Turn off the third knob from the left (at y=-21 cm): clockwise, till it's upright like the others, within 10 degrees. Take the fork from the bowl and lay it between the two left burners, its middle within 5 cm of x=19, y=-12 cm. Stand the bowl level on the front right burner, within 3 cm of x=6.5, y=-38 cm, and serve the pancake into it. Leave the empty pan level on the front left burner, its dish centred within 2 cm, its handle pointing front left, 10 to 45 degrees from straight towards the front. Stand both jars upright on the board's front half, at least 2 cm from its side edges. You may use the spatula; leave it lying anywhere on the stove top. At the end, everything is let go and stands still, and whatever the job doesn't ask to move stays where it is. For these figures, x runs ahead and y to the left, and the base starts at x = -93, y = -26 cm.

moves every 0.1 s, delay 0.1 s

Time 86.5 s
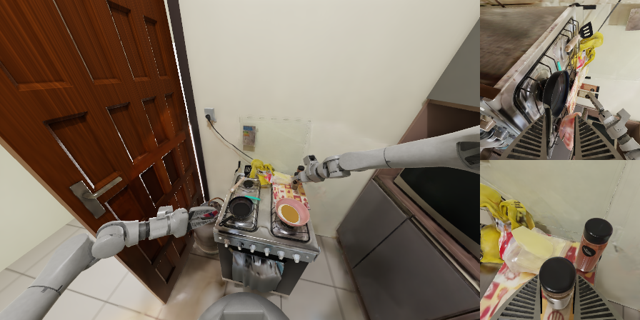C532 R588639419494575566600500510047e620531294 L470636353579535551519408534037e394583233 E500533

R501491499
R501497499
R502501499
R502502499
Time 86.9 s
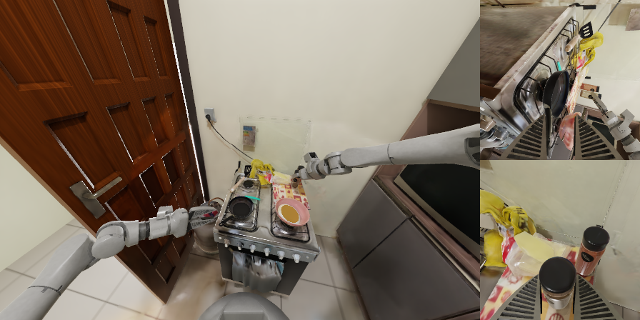C532 R588636419493575566600500510047e621530293 L470636353579535551519408534037e394583233 E500533

R502502498
hold
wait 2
R486500496e499499502
R456499485e497497504
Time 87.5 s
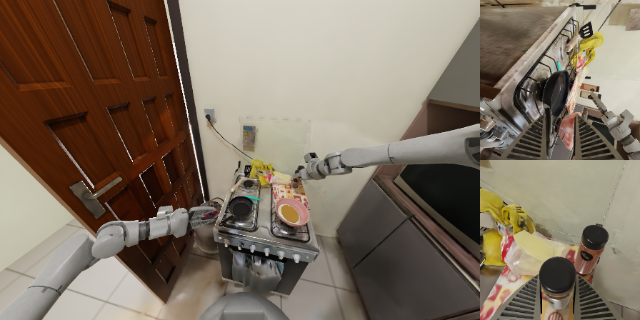C532 R588636418494576565600500510047e620529293 L470636353579535551519408534037e394583233 E500533

R433496474e496495506
R441494476e496495505
R471495489e498497503
R493497499
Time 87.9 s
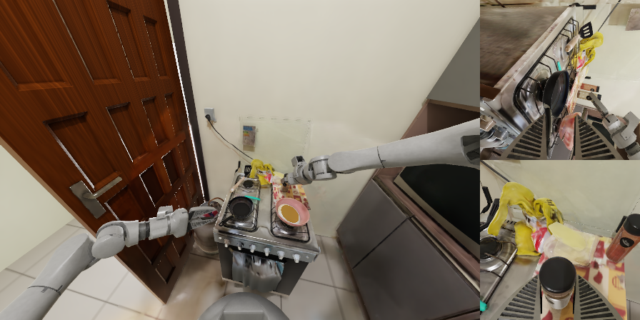C532 R568636409494576565600499510047e619528295 L470636353579535551519408534037e394583233 E500533

R499498502
R499499502
R499499502
hold
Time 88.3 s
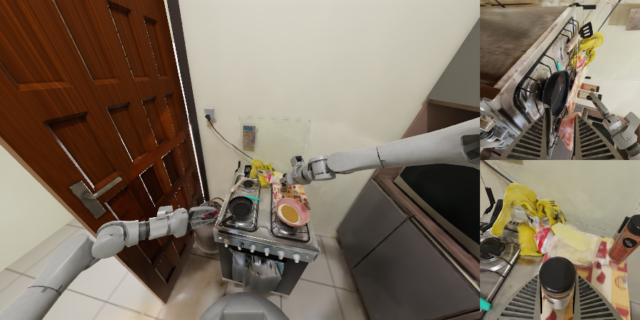C532 R567635409494576565600500510047e619528295 L470636353579535551519408534037e394583233 E500533

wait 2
R499506501
R498512502
R497513502
R497509501
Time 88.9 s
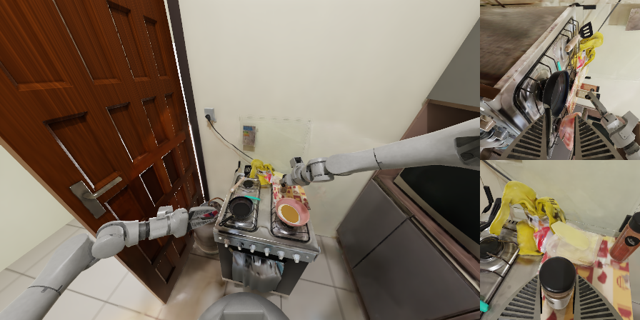C532 R567639409494576565600499509047e618529296 L470636353579535551519408534037e394583233 E500533

R498505501
R499502501500499501525
R499500502500499501525
R500500501500499500515
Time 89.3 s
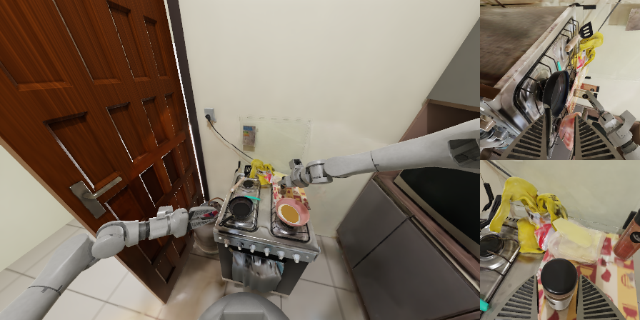C532 R566640410493576565600501510062e618530297 L470636353579535551519408534037e394583233 E500533

hold
hold
hold
hold
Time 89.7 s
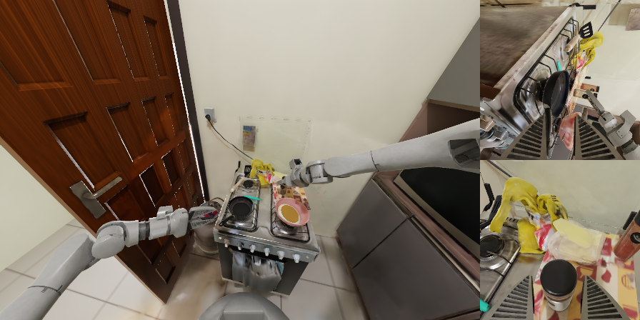C532 R566640410493576565599501510070e618530296 L470636353579535551519408534037e394583233 E500533

R501495497
R501491493
R502488491
R502488490
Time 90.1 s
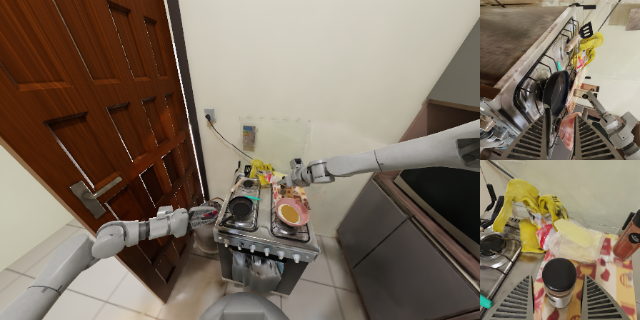C532 R566637407492576565599501511070e619529294 L470636353579535551519408534037e394583233 E500533

R502488491
R501493495
R501491499
R501488499
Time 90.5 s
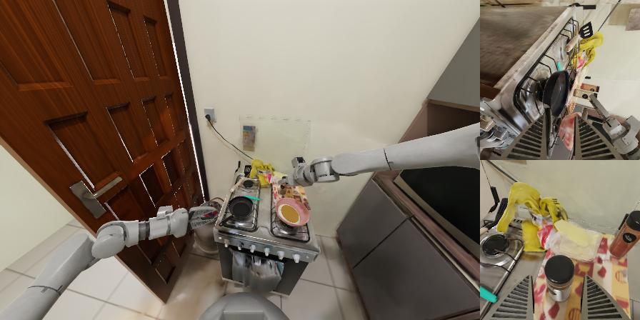C532 R567634405492576565599501511070e621527292 L470636353579535551519408534037e394583233 E500533

R501485499
R501485499
R501486499
R501486499
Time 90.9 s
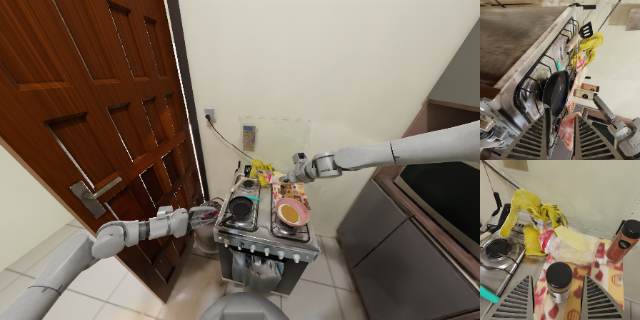C532 R567628405493575565599500511070e622525291 L470636353579535551519408534037e394583233 E500533

R500486499
R500485500
R500485500
R500485500
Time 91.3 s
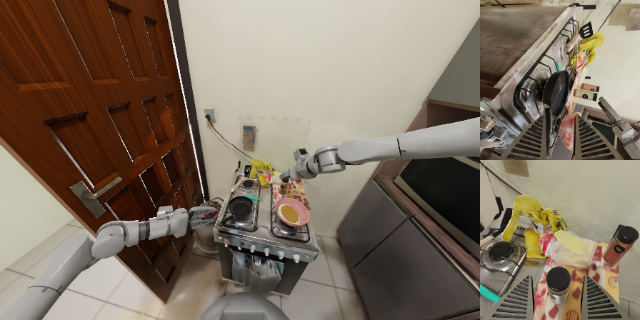C532 R567622405493576565599500511070e623522289 L470636353579535551519408534037e394583233 E500533

R499490500
R499496500
hold
hold
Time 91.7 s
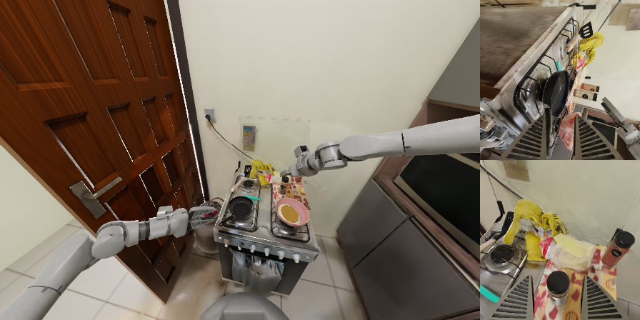C532 R567620405493575565599500511070e623522289 L470636353579535551519408534037e394583233 E500533

hold
R508501509502503501500e500504501
R530505533507508501500e499514503
R558510555513514501500e498527504
R575516556515515500500e498533503
R574518543514513499500e498532501
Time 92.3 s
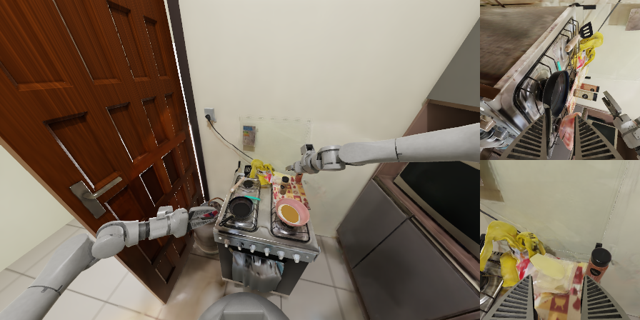C532 R583620421501566575600501498070e623528290 L470636353579535551519408534037e394583233 E500533

R553514524509509498500e498523500
R522509508503504499500e499511500
R504504502
hold
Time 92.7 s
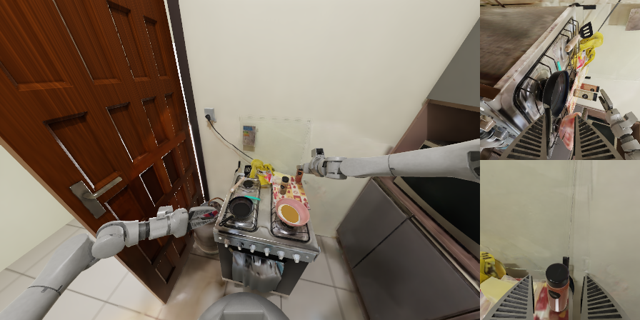C532 R600624429510558581599500487070e622535290 L470636353579535551519408534037e394583233 E500533

hold
R499499501
R499499501
hold
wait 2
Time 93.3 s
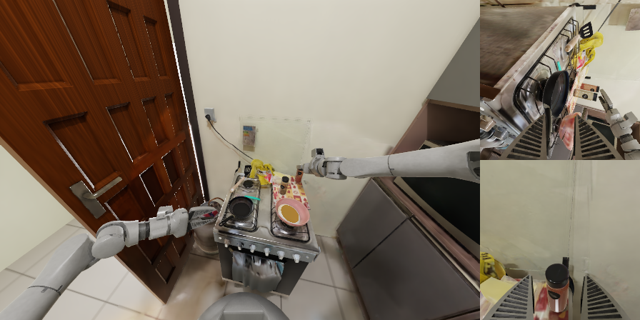C532 R600624430510558581599500487070e622536290 L470636353579535551519408534037e394583233 E500533

R499505503
R500511506
R501514507
R501515505
R500515505500500500500
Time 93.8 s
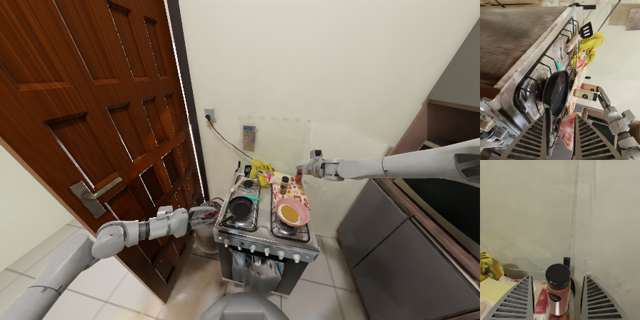C532 R600628432510557581599500488070e620538293 L470636353579535551519408534037e394583233 E500533

R500515506
R501515506
R501514505
R501510502
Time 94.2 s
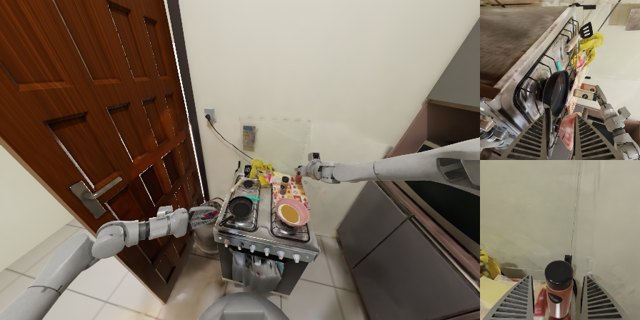C532 R600633435510557582599500488070e618541295 L470636354579535551519408534037e394583233 E500533

R501509503
R501509504
R501509504
R501509504
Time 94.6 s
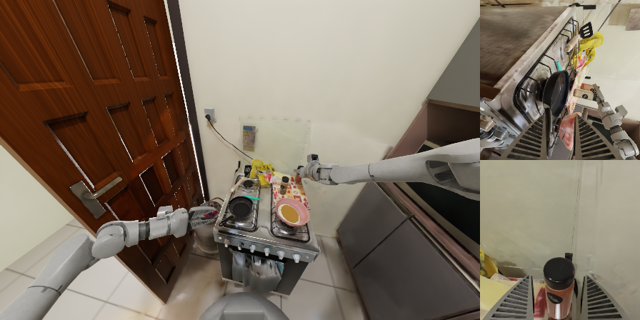C532 R600636437510557582599500488070e616543297 L470636354579535551519408534037e394583233 E500533

R501508504
R501507503
R501507503
R501504502
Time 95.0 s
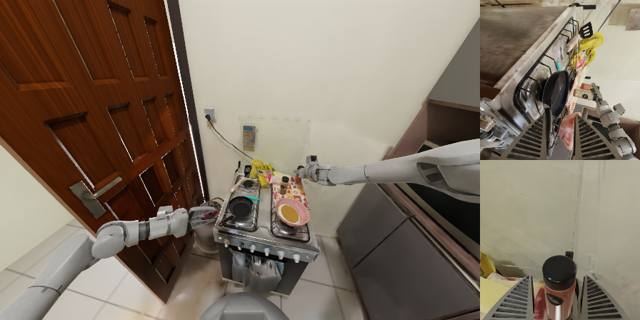C532 R601639438510557582599500488070e614545298 L470636354579535551519408534037e394583233 E500533

R500503501
R501503502
R501503502500500501495
R501502500500500501495
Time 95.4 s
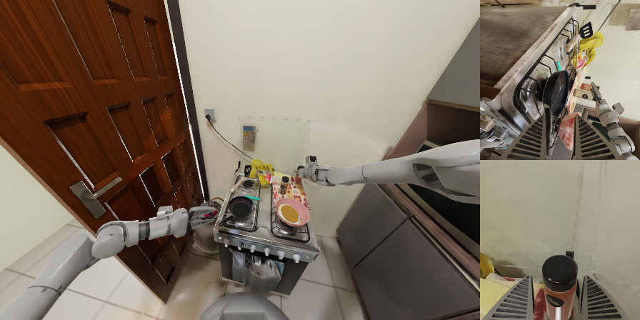C532 R601640439510557582599500488070e614546298 L470636354579535551519408534037e394583233 E500533

R501501500500500500492
R501500500500501500492
R501501499500501500492
R501501499500500500492
